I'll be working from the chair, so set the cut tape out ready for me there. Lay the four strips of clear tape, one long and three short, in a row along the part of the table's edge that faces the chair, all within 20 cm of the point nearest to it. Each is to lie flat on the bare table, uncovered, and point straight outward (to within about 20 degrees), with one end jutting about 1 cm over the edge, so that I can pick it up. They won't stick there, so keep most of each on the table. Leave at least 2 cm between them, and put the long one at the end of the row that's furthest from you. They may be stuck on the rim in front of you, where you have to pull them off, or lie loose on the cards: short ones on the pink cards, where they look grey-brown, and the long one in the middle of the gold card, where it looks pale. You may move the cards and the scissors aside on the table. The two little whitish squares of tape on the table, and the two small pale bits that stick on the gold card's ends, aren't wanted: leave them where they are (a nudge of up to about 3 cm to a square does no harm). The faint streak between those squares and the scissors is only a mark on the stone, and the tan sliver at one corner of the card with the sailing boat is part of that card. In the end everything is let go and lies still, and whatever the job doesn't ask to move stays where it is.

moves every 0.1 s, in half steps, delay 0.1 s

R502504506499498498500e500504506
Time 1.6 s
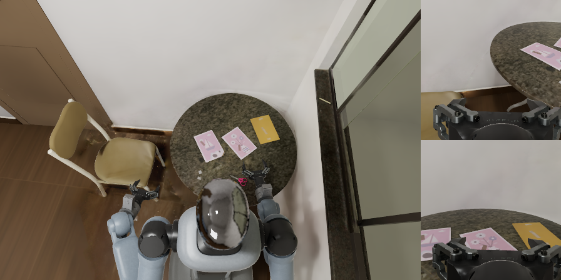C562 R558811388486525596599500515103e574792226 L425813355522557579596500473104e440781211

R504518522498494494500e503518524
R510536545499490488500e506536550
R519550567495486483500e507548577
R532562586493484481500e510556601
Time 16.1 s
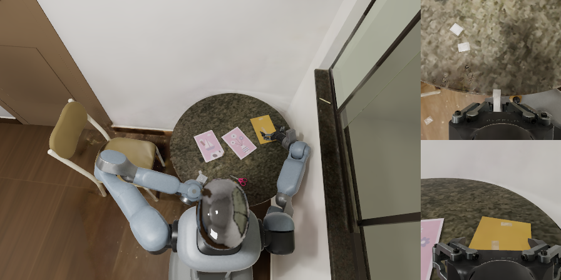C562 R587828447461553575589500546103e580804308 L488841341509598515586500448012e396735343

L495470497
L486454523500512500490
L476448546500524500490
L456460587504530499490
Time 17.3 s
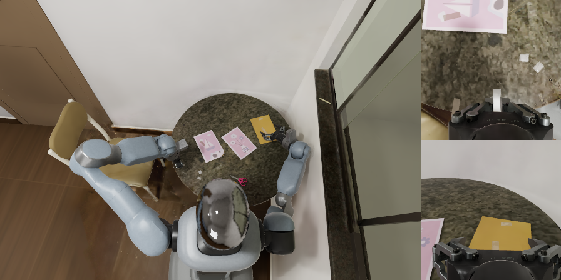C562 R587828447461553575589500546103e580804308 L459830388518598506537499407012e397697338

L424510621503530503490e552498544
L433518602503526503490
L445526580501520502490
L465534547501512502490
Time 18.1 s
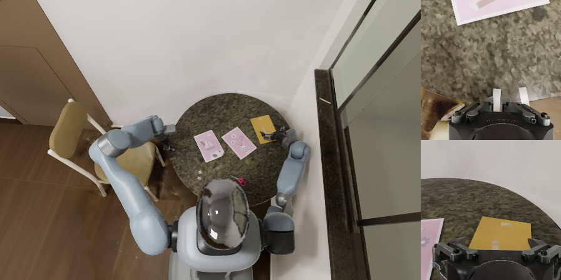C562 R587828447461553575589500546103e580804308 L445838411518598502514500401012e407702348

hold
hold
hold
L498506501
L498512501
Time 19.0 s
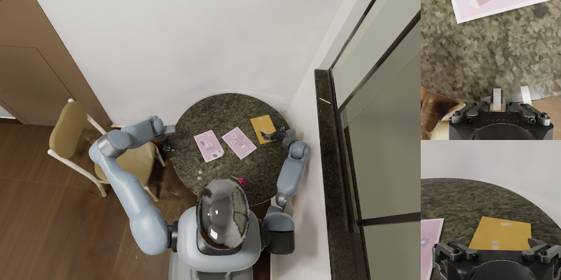C562 R587828447461553575589500546103e580804308 L445839411518598502513500401024e406704348

hold
hold
hold
L499488498
L500474500
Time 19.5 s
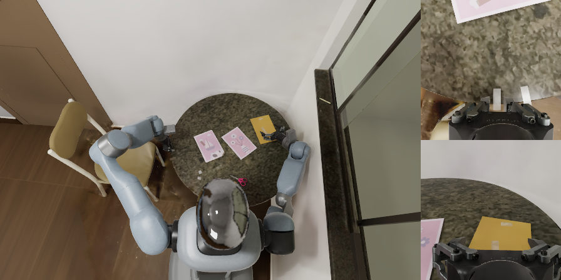C562 R587828447461553575589500546103e580804308 L445839411518598502514499401024e407703348

L523456508502518499506
L545448512502538499506
L572458521501550502500
L586474532502554501500
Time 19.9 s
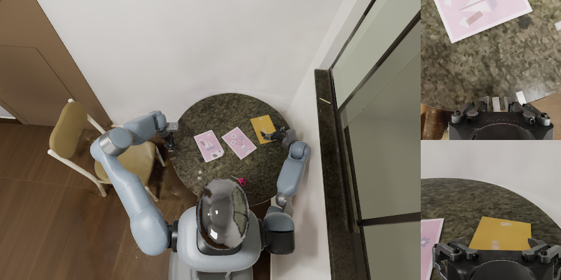C562 R587828447461553575589500546103e580804308 L453830413517598497490499401029e412700350

L596486533502556499500e563528539
L592492532500556500500e560540537
L599496535501556498500
L600500539502554499500
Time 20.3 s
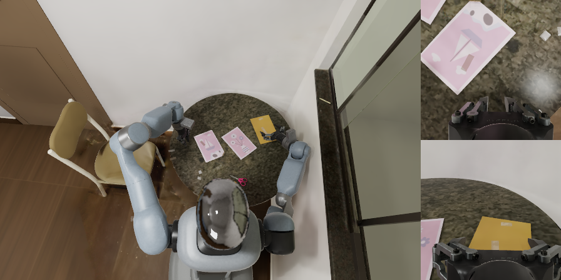C562 R587828447461553575589500546103e580804308 L474828418515598490448500414029e427706358

L582514533502548501500
L573524532502544499500e565570523
L539536520500528500500e533572516
L525542514501510498500
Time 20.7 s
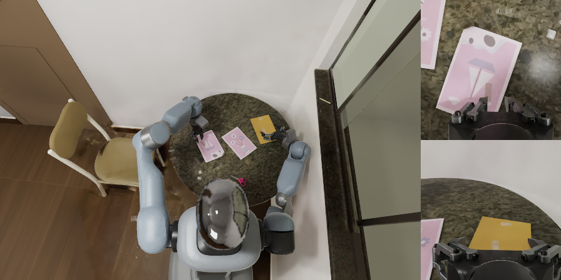C562 R587828447461553575589500546103e580804308 L489833423511598487424500435029e440715363

L502524508
L503506503
L499498504
hold
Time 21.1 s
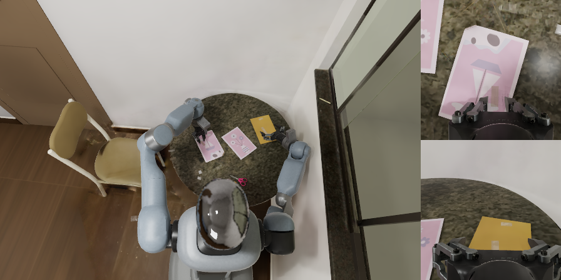C562 R587828447461553575589500546103e580804308 L490837423511598487424500435029e443720364

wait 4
L504508499500502500496
L509516495
L506520492
L498518494
L495510497498502501491e487524499
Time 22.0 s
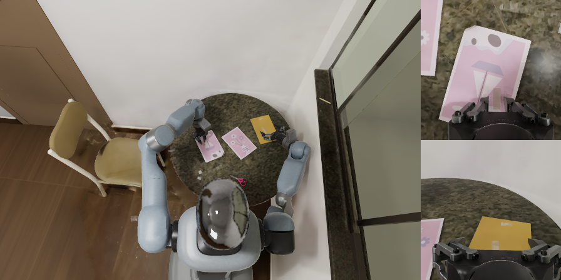C562 R587828447461553575589500546103e580804308 L491839423512598487423501436026e443722364

L495508497498502501491e483524499
L497508497499498498488
L499506496500498500492
L501506496500500500484
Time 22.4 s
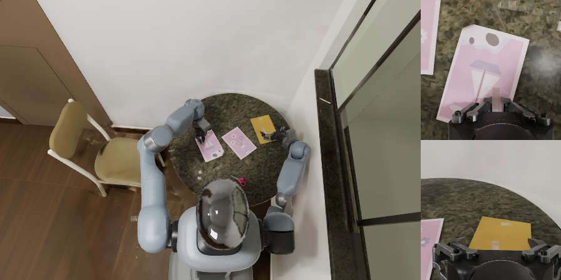C562 R587828447461553575589500546103e580804308 L490839423511598487423500437013e441724364

L501506496500500500487
L501506496500500500488
L501506496498500501488e496514499
L501506496498500501488e496514499
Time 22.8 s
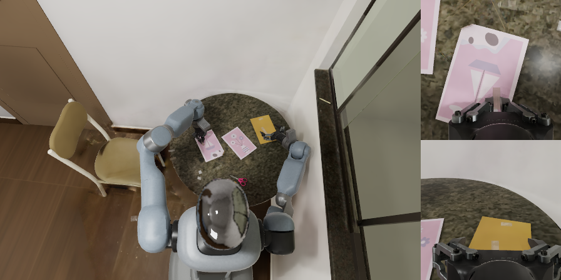C562 R587828447461553575589500546103e580804308 L490839423511599487422500437012e441724364

L503506495
L501506496
L501506496
L501506496
L501506496
L499494498
L501482502
L478460502500484500490
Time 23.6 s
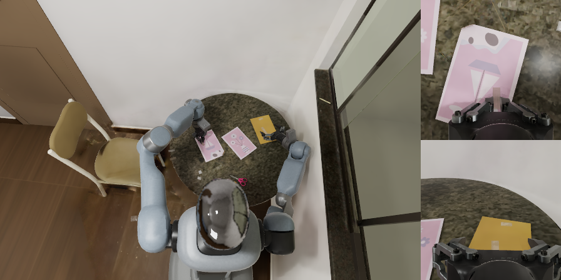C562 R587828447461553575589500546103e580804308 L490838423511598486423500437012e438723363

L459442503502470499490
L425456500500458500490
L415476493499452498490e402490469
L398492491498448501490e396504463
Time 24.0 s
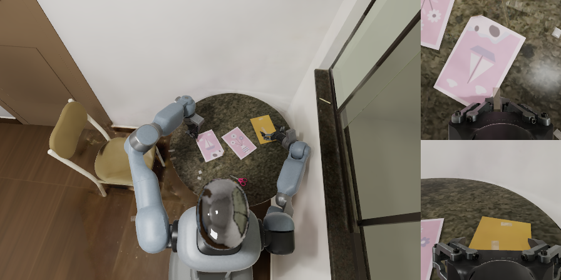C562 R587828447461553575589500546103e580804308 L475830424514599491446500416012e425718359

L402496490498450499490
L406504489499450498490
L399508495500448500490
L417520494498458501490
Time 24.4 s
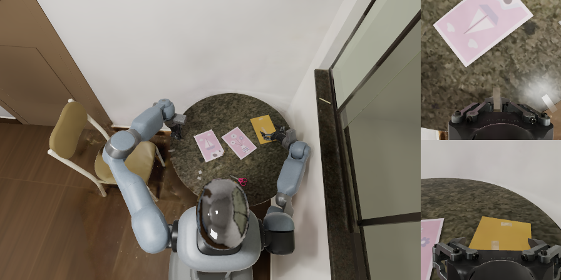C562 R587828447461553575589500546103e580804308 L453831424517599497483500401012e408719352

L436530495500466500490e457530471
L465538493499480498490e472536483
L488540493499490498490
L502522499
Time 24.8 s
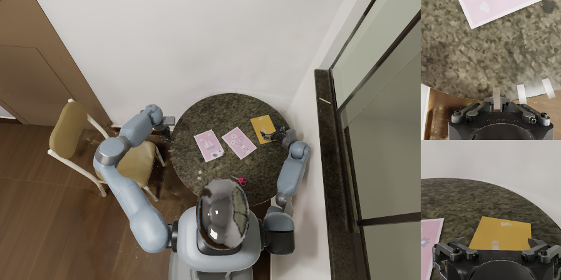C562 R587828447461553575589500546103e580804308 L443838423517599501500501400012e401723347

L502504499
L503496503
L503496503
L503496503
L502496501
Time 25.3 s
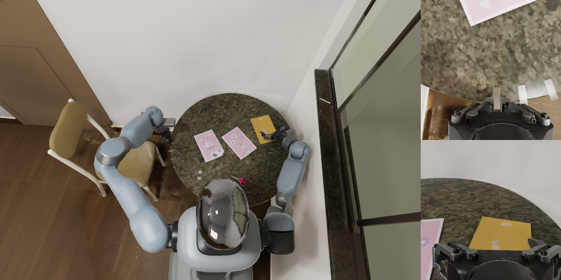C562 R587828447461553575589500546103e580804308 L444839423517598501500501400012e401724347

hold
hold
hold
hold
R500506500500500500460 L500506500
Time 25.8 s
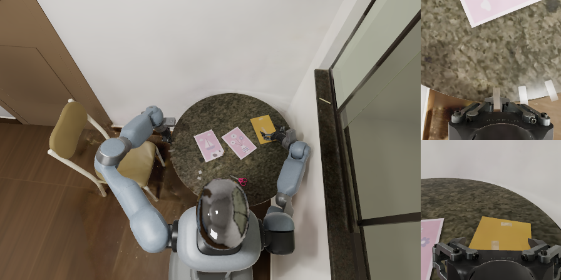C562 R587828447461553575589500546103e580804308 L444838423517598501500501400012e401724347

R500512500500500500460 L502508499
R500514500501500502460 L502506499500500500514
R500516500501500502460 L501502502500500500513
R499518498498500501470 L501488502500500500513
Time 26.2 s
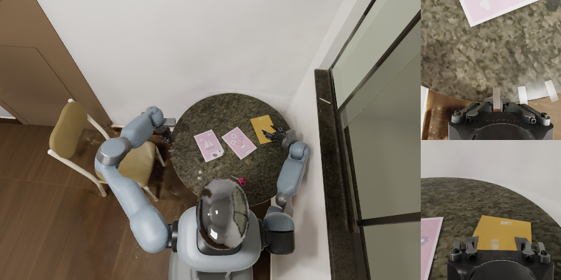C562 R587830447461552576589500546049e580804308 L444839423517598500500500400021e400724347

R498516499498500501483e510500493 L501476502500500500506
R498514501500500500495e512500492 L479452498
R501516498 L458438491
R499514498 L419440483500500500540
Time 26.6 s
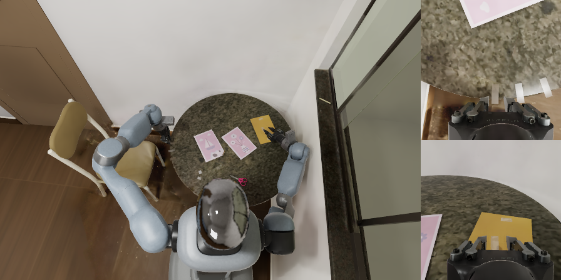C562 R587832447461553575589500546033e581804307 L439831422517598500501500400027e397721344

R498512499 L395452475500502500540
R498512499 L378462472500500500531e442498439
R498512499 L382464471500500500512e447504442
R498512501e513498494 L400472476
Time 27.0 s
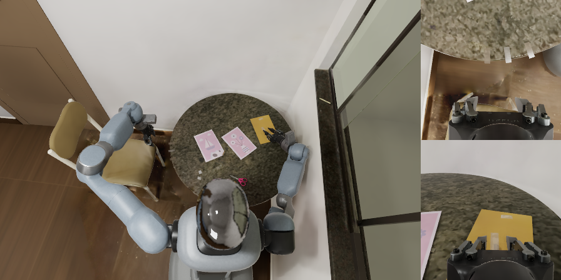C562 R587834447461553575589500546033e581804307 L415822416517599499500499400069e387717334

R498512501e515498494 L410474484
R501510498 L452484493
R498504499 L483496499
L502500501
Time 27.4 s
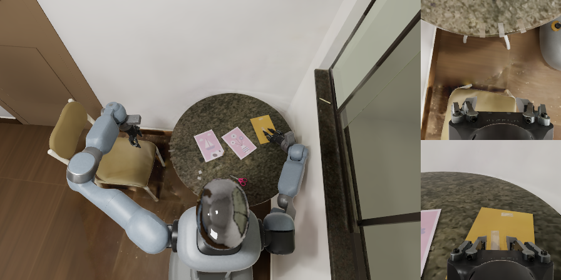C562 R587836447461553575589500546033e583803306 L404819414517598500501500400069e383717328

hold
hold
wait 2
R495512504500498500494
R490522509500498500494
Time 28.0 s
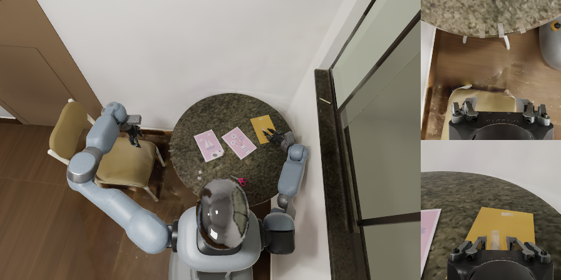C562 R586836447460553575588500547031e583803306 L404819414517599500500500400069e383717329

R494522508
R497516503
R500510500498500501492
R500510500498500501492e514496498
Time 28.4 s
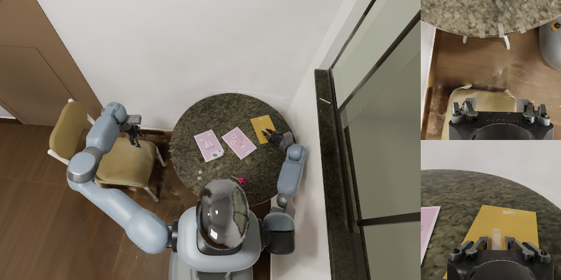C562 R586839448460552575588500547025e583803307 L404819414517599500500500400069e383717329

R499510498498500501488e515496496
R503510495498500499492
R501510496498500501481
R501510496498500501484
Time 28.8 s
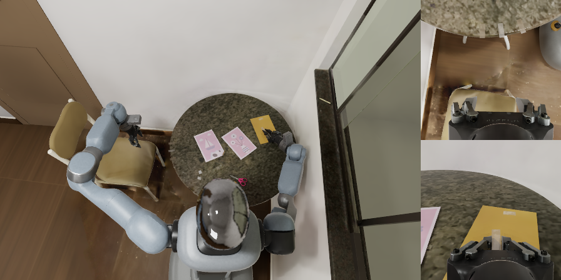C562 R585839448460552575588500547014e584803307 L404819414517599500500500400069e383717329

R501510498498500501486
R501510498498500501486
R501510498498500501486
R501510496
R501510496
R501510498
R501510498
R501510496
R499496498
R500484500
R468468513499494498490
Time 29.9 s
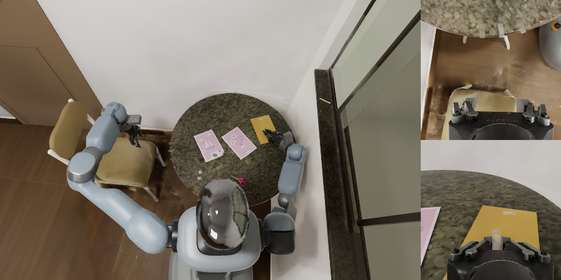C562 R585839448459553574588501547014e584802308 L404819414517599500500500400069e383717329

R437452526502486499490
R396452535504480501490
R377466536502480499490
R360480527501478502490
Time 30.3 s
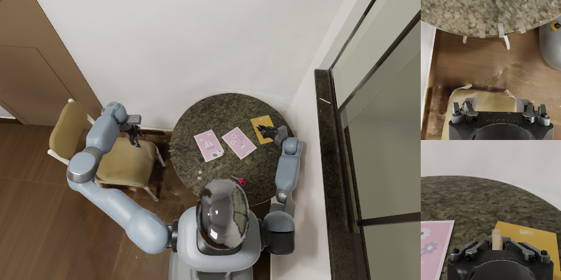C562 R567832453452554569582500557014e582801313 L404819414517599500500500400069e383717329

R361480522502478501490
R364486517502478499490e480490533
R361484514502478501490e482486532
R365488508500480500490
